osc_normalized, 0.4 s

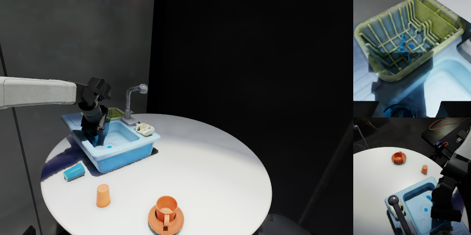R 577 204 74, 51 48 -72, 63 -78 -8, 23. Camera 193 -361 431, 82 44 -36, 52 -85 13

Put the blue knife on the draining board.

[-0.009, 0.022, 0.001, 0.000, 0.000, 0.000, 0.41]
